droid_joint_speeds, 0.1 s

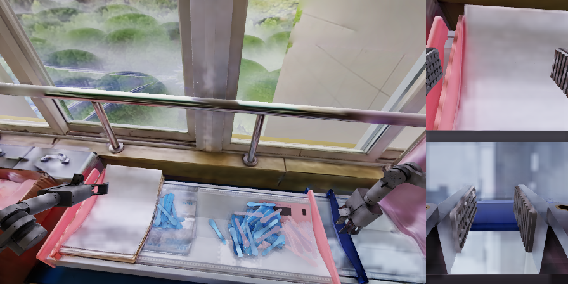R joints -81 46 63 -86 63 69 -62, 429 -516 23, 0 0 -100, 100 -6 0, 31. L joints 94 90 -74 -112 12 60 -38, 481 439 161, 72 0 -69, 0 -100 -1, 81. Torso joints 205. Base. Camera 58 4 808, 72 1 -69, 4 -100 3

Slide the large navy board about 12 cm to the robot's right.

[0.01, 0.06, -0.01, 0.08, -0.03, -0.04, -0.04, 0.60, 0.00, 0.00, 0.00, 0.00, 0.00, 0.00, 0.00, 0.00, 0.000, 0.000, 0.000, 0.00]
